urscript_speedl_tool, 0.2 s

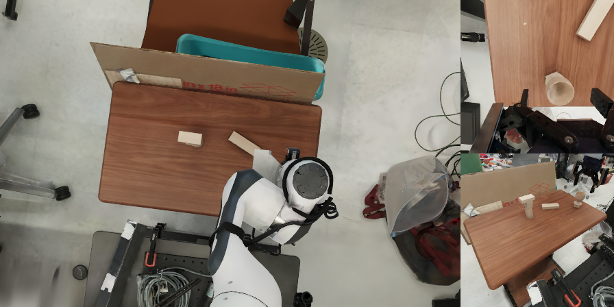R 142 1231 -6, -2 100 2, 9 -1 100, 88. Camera 1333, 0 100 5, 100 0 0

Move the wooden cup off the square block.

speedl(in_tool([-0.011, 0.006, 0.010, 0.01, 0.01, 0.03]), a=5)
rq_move(0)
